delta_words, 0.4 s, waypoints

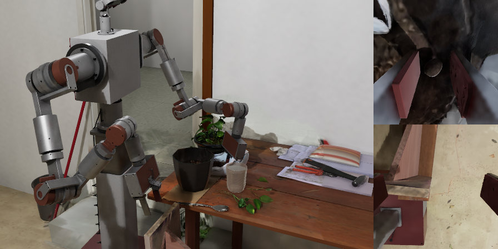R -118 778 1321, 26 96 -6, -34 3 -94, 84. L 204 915 1917, -18 98 2, 34 8 -94, 25. Camera 940, 0 34 94, 100 0 0

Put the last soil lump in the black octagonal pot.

R right 0 tipaway 0 L right 0 tipaway 0 close 21
